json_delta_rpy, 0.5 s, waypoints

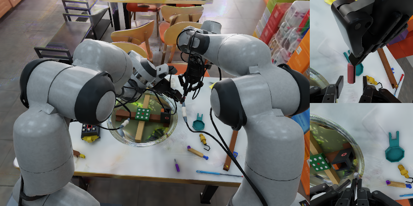R 575 -103 189, -31 21 -92, -37 -92 -9, 7. L 542 -74 170, -3 -71 -71, -63 -54 56, 39. Camera -120 -2 952, 63 5 -78, 8 -100 0

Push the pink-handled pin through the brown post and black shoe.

{"right": {"position": {"x": 0.0, "y": 0.0, "z": 0.1}, "rotation": {"roll": 0.0, "pitch": 0.1, "yaw": 0.0}, "grip": 0.00}, "left": {"position": {"x": 2.4, "y": -12.4, "z": -13.7}, "rotation": {"roll": 0.7, "pitch": -0.8, "yaw": 0.6}}}
